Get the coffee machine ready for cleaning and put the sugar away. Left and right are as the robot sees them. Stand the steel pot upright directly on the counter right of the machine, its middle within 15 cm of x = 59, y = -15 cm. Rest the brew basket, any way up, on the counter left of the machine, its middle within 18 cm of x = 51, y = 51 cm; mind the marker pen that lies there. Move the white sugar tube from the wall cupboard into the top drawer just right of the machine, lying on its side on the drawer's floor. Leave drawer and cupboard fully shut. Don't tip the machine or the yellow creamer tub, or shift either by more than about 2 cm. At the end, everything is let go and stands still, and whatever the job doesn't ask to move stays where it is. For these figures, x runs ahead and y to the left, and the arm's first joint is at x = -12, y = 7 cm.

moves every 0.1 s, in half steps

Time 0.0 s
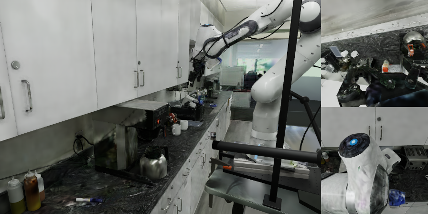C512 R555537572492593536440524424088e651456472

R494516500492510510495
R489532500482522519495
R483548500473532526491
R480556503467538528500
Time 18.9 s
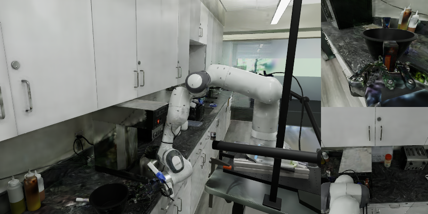C512 R463660469412527460459501591027e550531521

R504540489500492504490
R504540489500492504490
R506536490499492504490
R506534490499492504490
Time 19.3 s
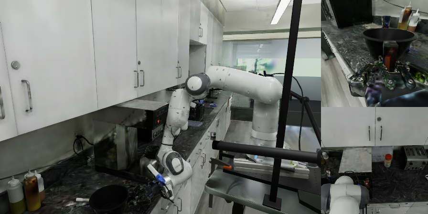C512 R462663469412527460459500591027e550533520

R507530488499492504490
R507526488499492504490
R507524488499492504490
R509524488499492504490
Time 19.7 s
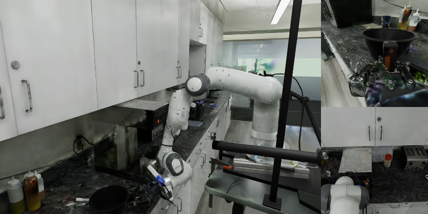C512 R462664469412526460458500591027e550535520

R509522488499492504490
R509522488499492502490
R508520490
R507516492
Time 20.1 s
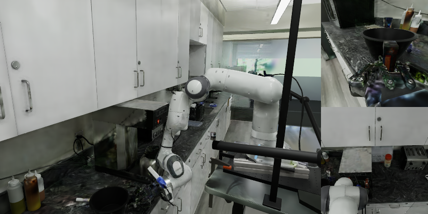C512 R462665468413524457456499590027e550537519

R508512497
R507508498
R506506500
R504504501
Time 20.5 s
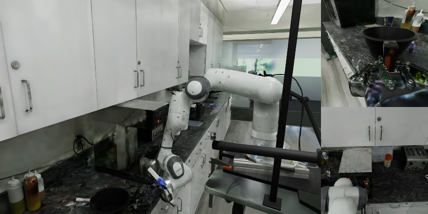C512 R463666467413524456455500589027e550537518

R504504501
R504502501
R504502501
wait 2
R502502501501500498522
R502500501501500498522
R502500501501500498522
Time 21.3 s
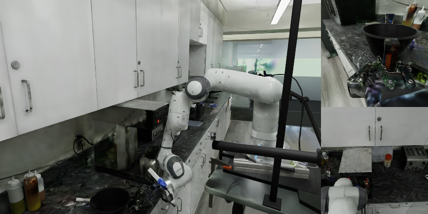C512 R464668467414527456455500589038e550537518

R496490500499502504514
R491486501496502505506
R491484501496502505500
R491484501498502506500
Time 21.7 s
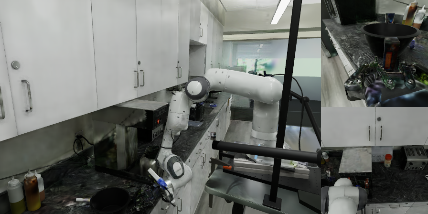C512 R464668467414527456455500589048e550537518

R493486502
R496490500
R497494501
R499496502
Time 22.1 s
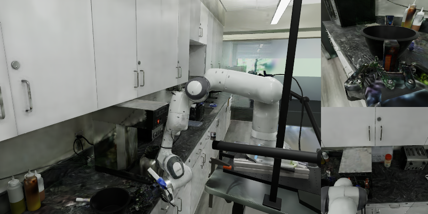C512 R463667467414525456455500589048e550537518

hold
R526490515
R554484528
R577476539
R592466545507494492500
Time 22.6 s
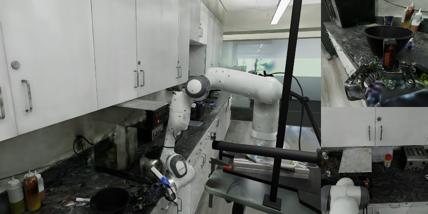C512 R469666469413525457455501590048e551535521

R598458545511490487500
R599448539516486482500
R597442532520480478494
R600440524524476473494
